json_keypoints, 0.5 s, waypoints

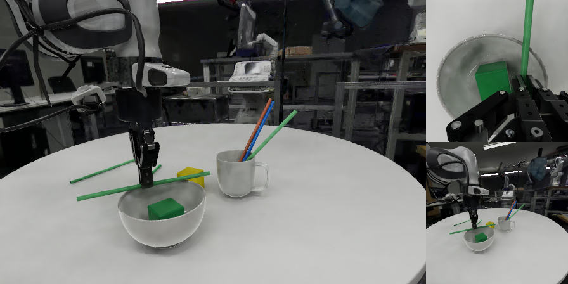R 402 -143 103, -4 -1 -100, 61 79 -3, 7. Camera 57 -455 300, 86 43 -28, 44 -90 -4
{"arm": {"points": [406.5, -142.2, 222.8, 393.3, -153.9, 103.3, 410.0, -132.1, 102.5]}}

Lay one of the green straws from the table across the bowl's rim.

{"arm": {"points": [416.0, -146.9, 221.1, 407.5, -158.5, 101.1, 424.0, -136.2, 101.0]}}
